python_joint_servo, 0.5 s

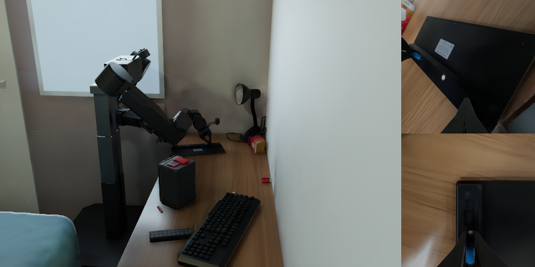R joints -47 -5 88 -82 -48 -70 62, 408 127 34, 42 13 -90, 27 -96 -1, 9. L joints -31 -9 -27 123 -41 -12 -41, 225 78 32, 79 -13 -60, -53 -64 -56, 0. Camera 562 -1829 799, -10 93 -34, 99 10 0
right.servo_j([-0.816, -0.089, 1.529, -1.431, -0.844, -1.230, 1.079])
right.gripper.move(0.009)
left.servo_j([-0.545, -0.148, -0.469, 2.155, -0.723, -0.204, -0.712])
left.gripper.move(0.000)

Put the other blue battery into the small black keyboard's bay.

right.servo_j([-0.812, -0.089, 1.529, -1.431, -0.843, -1.230, 1.073])
right.gripper.move(0.024)
left.servo_j([-0.541, -0.143, -0.468, 2.147, -0.719, -0.214, -0.728])
